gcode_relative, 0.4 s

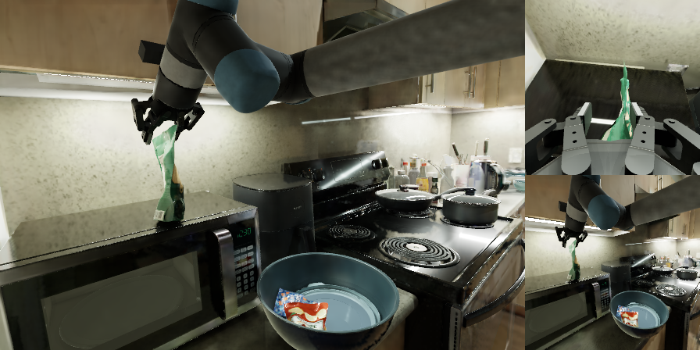R 734 322 464, 76 11 -64, 14 -99 0, 44. Camera 171 466 450, 81 -57 -14, -58 -81 -5

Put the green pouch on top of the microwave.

G91 G1 X-12.1 Y-1.1 Z10.8 A0.0 B0.1 C0.0 S44.0
